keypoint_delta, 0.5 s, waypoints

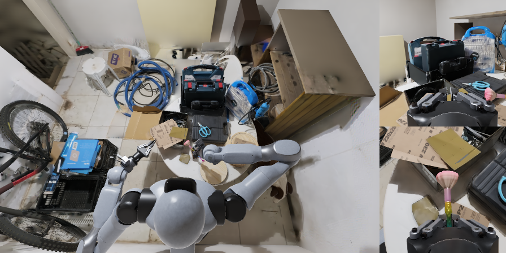R 52 1117 311, -27 91 31, 75 0 66, 10. L -210 1000 345, 61 22 76, 78 0 -63, 8. Camera 1247, 2 91 41, 100 -2 0

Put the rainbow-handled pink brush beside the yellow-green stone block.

R449558433492502471466502467 L500500500504500497497500503
